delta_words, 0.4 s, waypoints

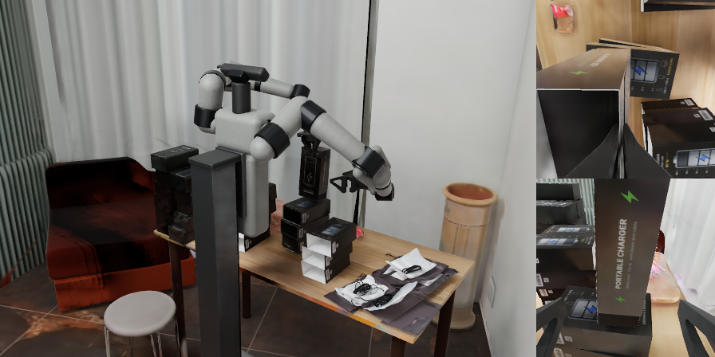R 276 660 1814, -76 10 64, 64 0 77, 89. L 174 578 1870, 7 100 -7, -65 0 -76, 3. Camera 969, 0 34 94, 100 0 0

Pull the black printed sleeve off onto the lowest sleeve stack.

R left 4 down 6 away 11 tipaway 2 tipleft 3 L right 2 tipaway 0 close 2
